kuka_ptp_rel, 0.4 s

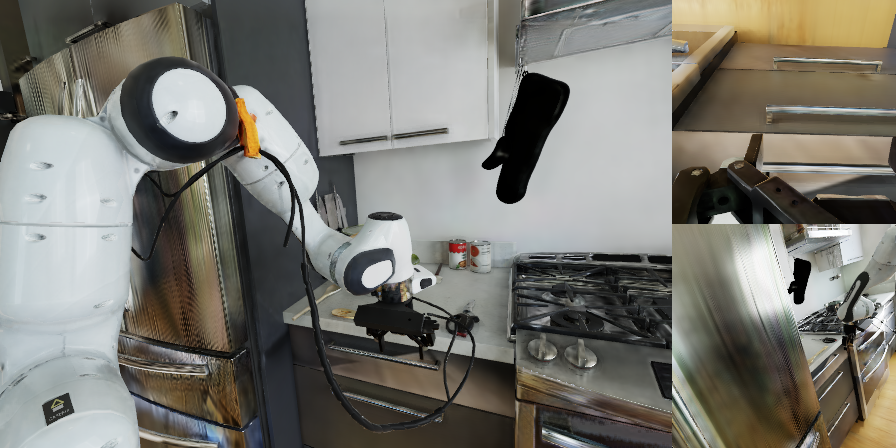R joints -20 10 -1 -131 11 154 -32, 543 -199 17, 20 0 -98, 0 100 0, 85. Camera -137 -413 454, 87 46 -17, 45 -89 -9

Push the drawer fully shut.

END
